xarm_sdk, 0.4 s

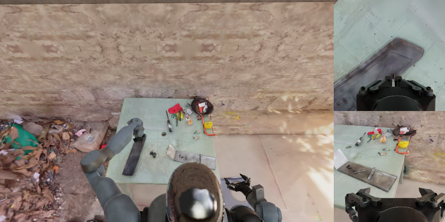R 292 -326 176, 77 23 -59, 25 -97 -4, 103. L 593 280 44, 12 2 -99, 66 -75 7, 7. Camera -84 56 1256, 64 1 -77, 1 -100 -1
right.set_servo_cartesian([291.8, -326.0, 176.2, -176.0, -53.7, 11.4])
right.set_gripper_position(850)
left.set_servo_cartesian([593.5, 280.3, 43.8, 176.2, -6.2, 41.7])
left.set_gripper_position(56)

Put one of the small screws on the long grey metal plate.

left.set_servo_cartesian([613.5, 299.5, 19.0, 175.7, -5.3, 47.8])
left.set_gripper_position(0)
